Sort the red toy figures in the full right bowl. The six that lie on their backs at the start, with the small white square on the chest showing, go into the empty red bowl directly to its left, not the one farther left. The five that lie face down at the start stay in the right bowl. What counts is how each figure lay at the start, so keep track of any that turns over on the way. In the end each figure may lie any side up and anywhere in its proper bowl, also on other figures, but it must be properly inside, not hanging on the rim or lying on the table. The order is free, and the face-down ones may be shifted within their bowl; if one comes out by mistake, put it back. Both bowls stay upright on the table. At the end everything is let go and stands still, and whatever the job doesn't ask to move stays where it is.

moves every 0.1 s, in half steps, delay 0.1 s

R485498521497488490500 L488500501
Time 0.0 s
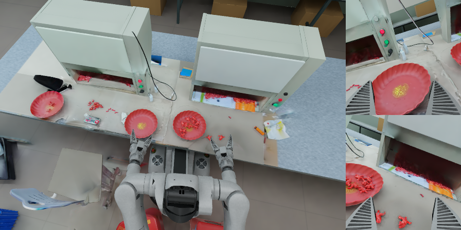C561 R580796371505537593595468508119e557761210 L451798380504537593593531483119e459760216

R473494540493478480500 L474500502
R467486552492470474500 L466498504e456506503
R469484552494468474500 L462500505e442506502
R471486550496468472500 L462502505
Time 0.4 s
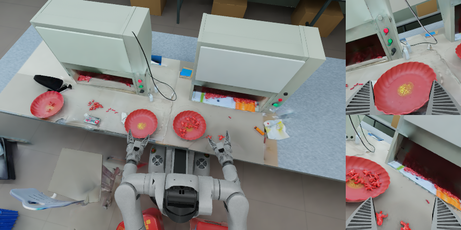C561 R575797377495543590588458524119e569772218 L445798380504537593593532484119e455761216

R473488548494470472500 L456502505
R475494544492470472500 L454502505e456504505
R479492544494468472500 L452500505e448498503
R481494543494468470500 L456504505
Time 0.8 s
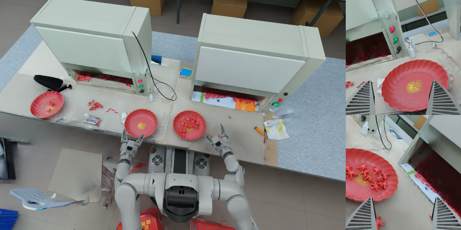C561 R570797384484550585571446545119e591782235 L435798381504537593593532484119e448762217

R479498542494470472500 L456502505
R481496539494470472494e583494605 L458502505
R480500537492468472494 L460500505e464498506
R483498539494468472492 L466500504e460494505
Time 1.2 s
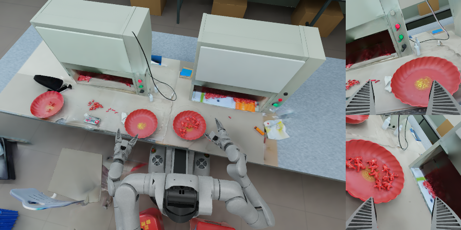C561 R565798391476558578549438561115e609782254 L426798381504537593593532483119e443763219

R480498537494468472495 L468504504
R482500537494470470493 L482504501
R485498539494470470495 L496502502
R487496539494470472493
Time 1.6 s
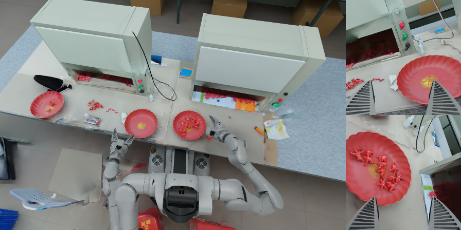C561 R560800398471569566518436575104e622774276 L421798382504537593593532483119e437763219

R489494541494470472495 Le486490497
R491492543496470472493 Le484488497
R493486549498470472495e527436598 L502504498
R491486549496470472493e513446597
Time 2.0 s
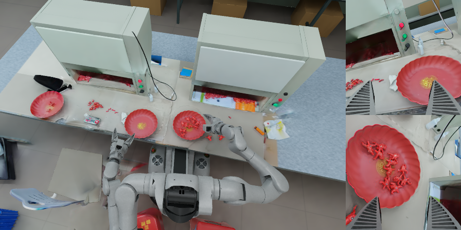C561 R556804402470579554489441580095e628765294 L421798382504537593593532483119e436762219

R496478554498472472495
R492474559500470474492
R479482551498470476495
R477490550496470476493e474466592
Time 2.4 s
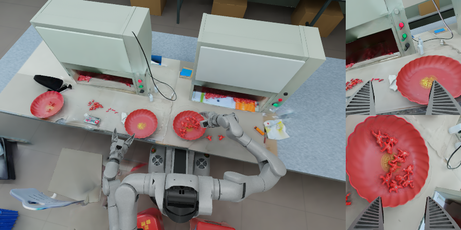C561 R555805408476586545465449579086e627760310 L421798382504537593593532483119e436762219

R473494548496468476495e484438591
R484480557500470474491 Le490492499
R480480559500470474494 Le488490497
R478488556498470476491
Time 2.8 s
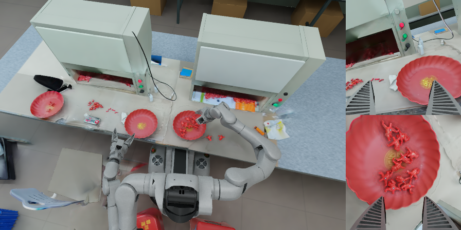C561 R550810415483592534440463571076e622752326 L421798382504537593593531483119e435761219

R478486554499474480494
R481488539499482484500e468448556
R482492531499486488492
R484492529499488492492
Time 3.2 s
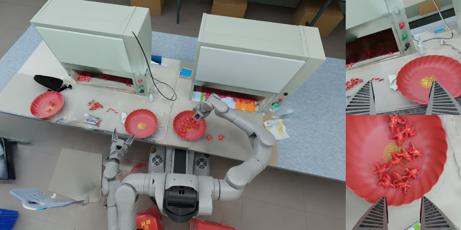C561 R547811422491595529425474561067e615742339 L421798382504538593593531483119e435760219

R485500519498490494500
R491504513498492494500e485464521
R493502511500494494500e491458519
R493486522504494496500
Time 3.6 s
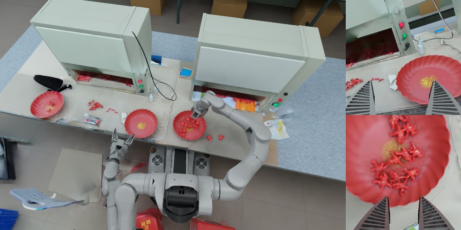C561 R545813424493596526421479557060e611738344 L421798382504537593593531483119e434760219

R491492517502494496500
R493502509498494496500
R493502509498494496500e489462517
R496502506e497454512
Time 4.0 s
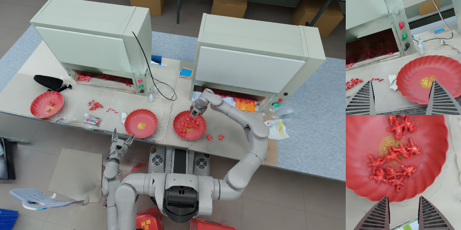C561 R544813426495597526418482554060e608735346 L421798382504537593593531483119e434760219

R497482516
R497486510 Le492492499
R498496502 Le492494499
hold
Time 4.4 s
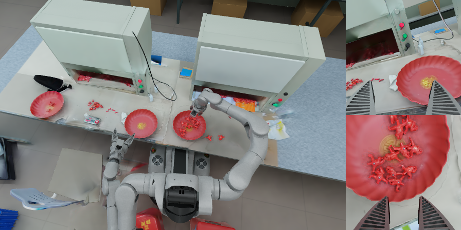C561 R544812428496596526417482553060e608730347 L421798382504537593593531483119e434760219

hold
hold
R499504490496516502493
R498510476492530507493
R498514470490536507491
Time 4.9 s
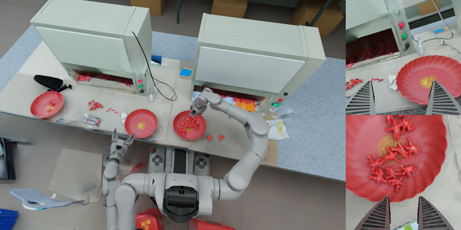C561 R543812426496597524423481561053e608729348 L421798382504537593593531483119e433760219

R502516472490538507495e500484502
R500514474490538507492e498476504
R499498486494536504495
R497502486494536504493
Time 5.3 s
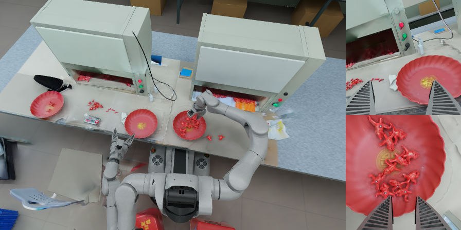C561 R544815421497598519441483579045e608728348 L421798382504537593593532483119e433760219

R497508480492536505495
R496512476490536505493e487482511
R496512474490536505495e485478511
R501498490494538502493
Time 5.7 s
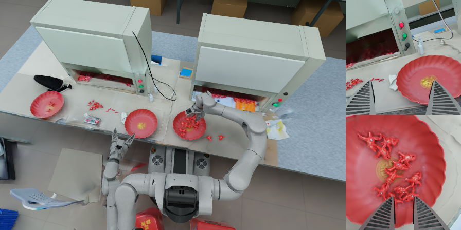C561 R543818416498599513464487592036e606727349 L421798382504537593593532483119e433759219

R499502488494538502495
R497508484492538503489
R499514478490538503491e477498512
R499514478492538501500e477496512
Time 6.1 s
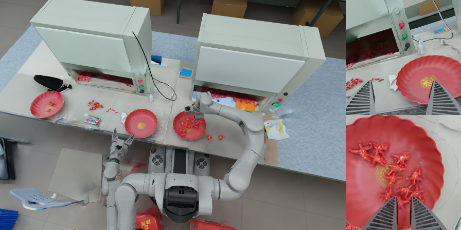C561 R543818413499600508491492599023e602727351 L421798382504537593593531483119e433759219

R501508486494538498500
R497508482494538500500
R498518476492536501500
R501516480494522500500e486504505
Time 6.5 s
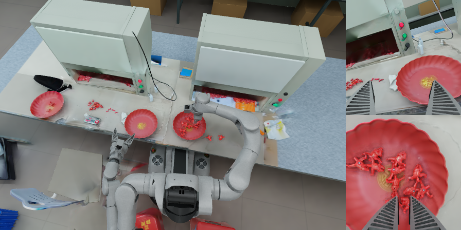C561 R543820410501600503521497598021e597728353 L421798382504537593593531483119e433759219

R499514484496512500500e492498505
R500506494498508500500
R498506494498508500500
R497510490498508500500
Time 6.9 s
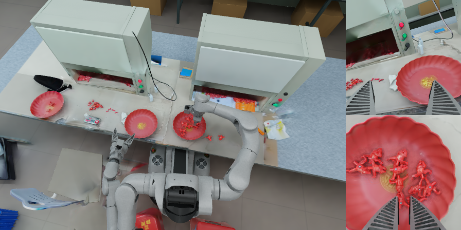C561 R543822407501600501527499596021e596729354 L421798382504537593593531483119e433759219

R497510488498508500500
R497512488498506500500
R497512488498506500500e496494502
R497508492e496486502
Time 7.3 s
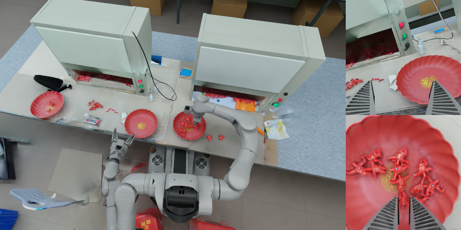C561 R542824405501600500532500595021e595731354 L421798382504537593593531483119e433759219

R500498504
R496496504
hold
hold
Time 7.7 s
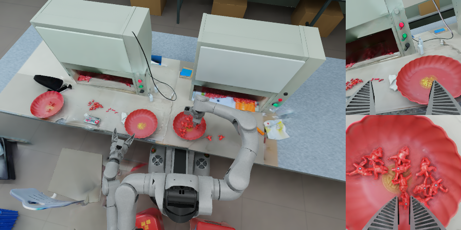C561 R542824405501600500533500594021e595729354 L421798382504537593593531483119e433759219

R498504502
R498508502
R498512502
R500514498e498490502
R500512498e498482502
R499502508
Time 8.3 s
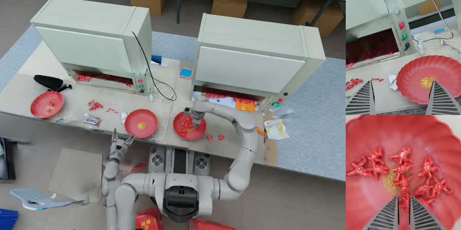C561 R542827404501600499533500594021e595729354 L421798382504537593593531483119e433759219

R499504508
R500510502
R500514500e496486502
R500516498e496484502
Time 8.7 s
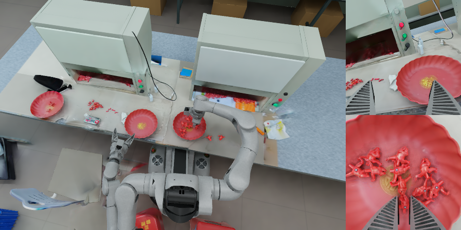C561 R542828405501600500533500594021e595728355 L421798382504537593593531483119e433759219

R497504508
R498506504
R500510500
R500510498e496488502
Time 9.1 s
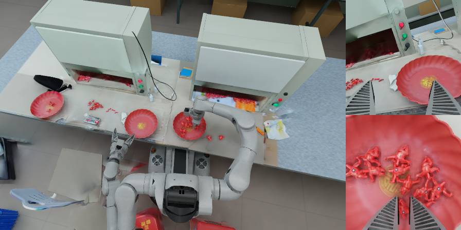C561 R542829406501600500533499594021e594726355 L421798382504537593593531483119e433759219

R500500500
R500500500
hold
hold
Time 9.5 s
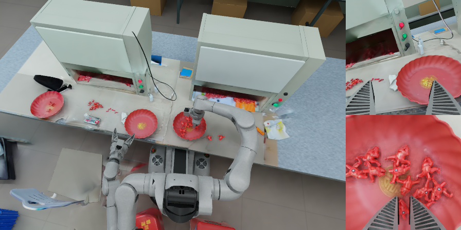C561 R542829406501600500533500594021e594723355 L421798382504537593593531483119e433759219

hold
R500502498
R500500496
R500502494
R497504492e498480502
R497508492e496478502
R500510496
R500514494
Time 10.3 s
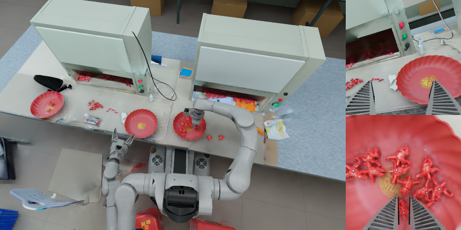C561 R542830405501600501533499594021e594721355 L421798382504537593593531483119e433759219

R500500500
hold
hold
hold
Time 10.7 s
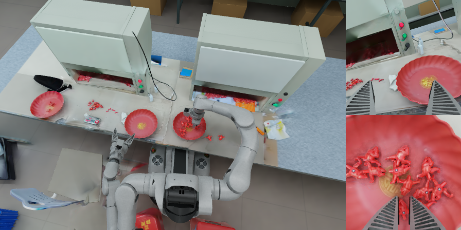C561 R542830405501600500533500594021e593720356 L421798382504537593593531483119e433759219

hold
R500500498
R500498496
R500498494500500500507
R500500494500500500507e498480500
R500502494500500500505e496476502
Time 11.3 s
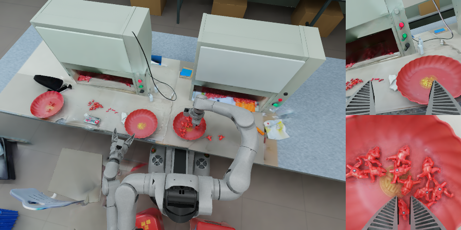C561 R542830404501600500533500594024e593720356 L421798382504537593593531483119e433759219

R497498508
R496502506
R498508502
R500512500
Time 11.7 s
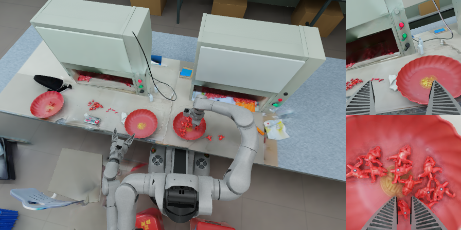C561 R542830405501600500533499594026e593717356 L421798382504537593593531483119e433759219

R500514498e494490502
R500510496e494486502
R500500500
R500500500
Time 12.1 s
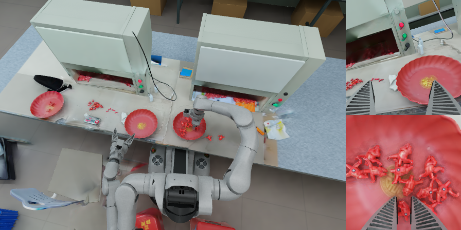C561 R542831405501600500533499594026e593717356 L421798382504537593593531483119e433759219

R502500494
R500498496
hold
hold
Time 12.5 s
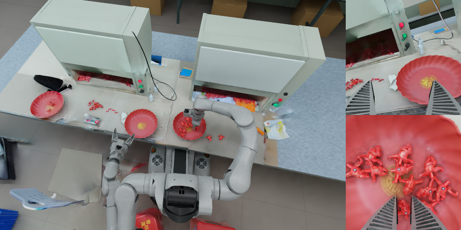C561 R542830404501600500533499594026e593717356 L421798382504537593593531483119e433759219

hold
R500498500500500500473
R500498500500500500473
R500498500500500500483
R500498500500500500483
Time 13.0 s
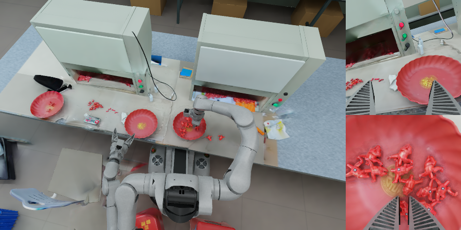C561 R542830404501600500533499594017e593715355 L421798382504537593593531483119e433759219

R502492498500500500483e498474500
R506484498e500466498
R502436506
R500398502
R502426502
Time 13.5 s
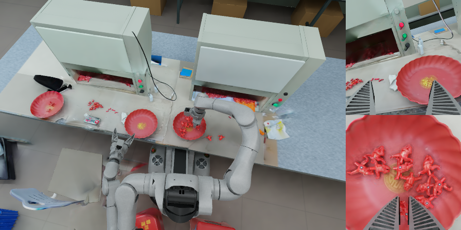C561 R543820403501600500533500594017e594709355 L421798382504537593593531483119e433759219

R500470504
R500498498
hold
hold
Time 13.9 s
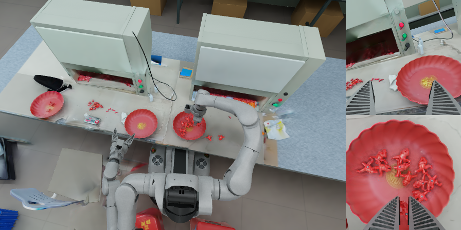C561 R543816404501600501533499594017e594704354 L421798382504537593593531483119e433759219

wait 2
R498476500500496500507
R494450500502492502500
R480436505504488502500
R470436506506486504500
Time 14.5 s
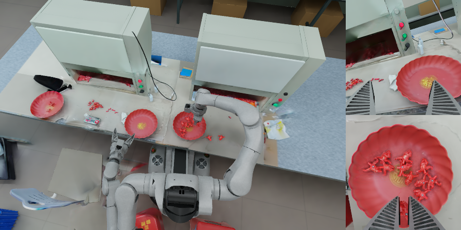C561 R542810403500600500530500595014e594701353 L421798382504537593593531483119e433759219

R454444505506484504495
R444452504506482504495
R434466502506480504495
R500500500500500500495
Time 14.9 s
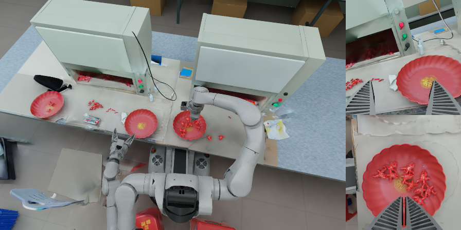C561 R533800403498600503520497598004e592695352 L421798382504537593593531483119e433759219

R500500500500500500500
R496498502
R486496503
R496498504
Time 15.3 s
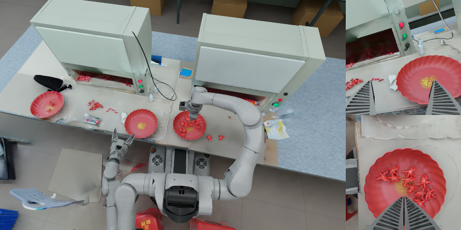C561 R532800403498600503519498598000e591694352 L421798382504537593593531483119e433759219

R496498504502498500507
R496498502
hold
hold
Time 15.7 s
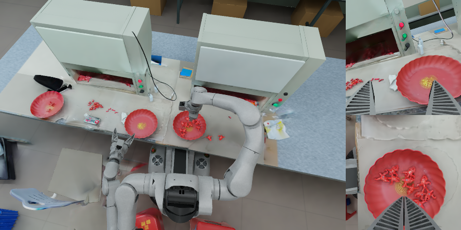C561 R532800403498600503518497598000e591694352 L421798382504537593593531483119e433759219

hold
R510514501500502500514
R518528503498504500508
R530546500496506498510
R536554502496508498505
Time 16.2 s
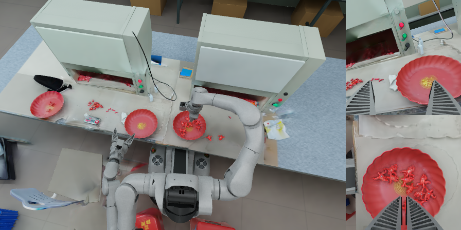C561 R534803404498600503520497598008e592696353 L421798382504537593593531483119e433759219

R538558501496510498517
R538558501496512496515
R524538498498508498509
R522536497496506498500
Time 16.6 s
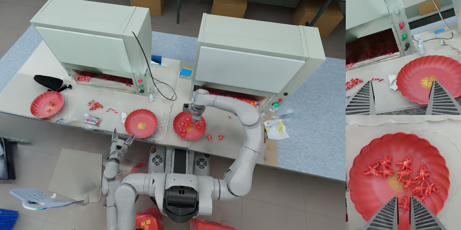C561 R539812405500600503525498597024e594701353 L421798382504537593593531483119e433759219

R524538496496506498500e502510502
R524538496496506498500e502510502
R510520497
R510520497
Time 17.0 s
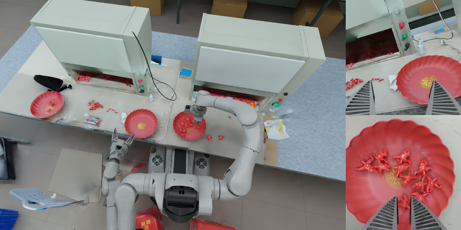C561 R543817405500600501527499596025e594703354 L421798382504537593593531483119e433759219

R512524497
R514524497
R512520499500504500500
R512518499
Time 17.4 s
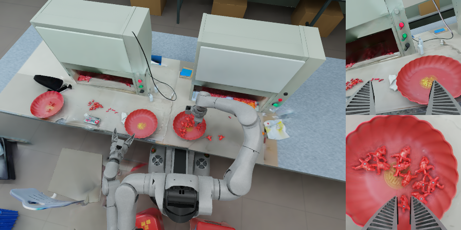C561 R544820406500600502528498596025e595705354 L421798382504537593593531483119e433759219

R510518493
R508516493
R508516493e496502502
R508516495e494502502
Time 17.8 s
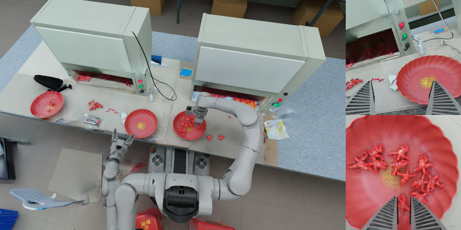C561 R546823405500600501529499596025e596706354 L421798382504537593593531483119e433759219

R504506500
hold
R504502500
R504502498
R504502498
hold
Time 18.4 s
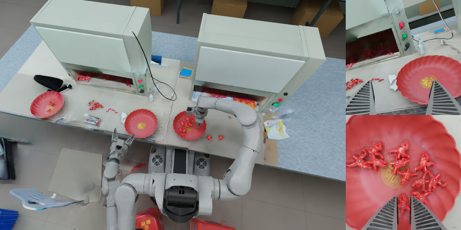C561 R546824405500600501529499596025e595706354 L421798382504537593593531483119e433759219

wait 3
R504504498498500498500
R506506496
R504510494498496498500
R505512492
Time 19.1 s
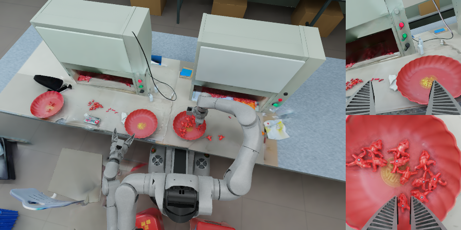C561 R547824405501600500529499596025e595706354 L421798382504537593593531483119e433759219

R501510490
R499512492
R500514496
R500516496
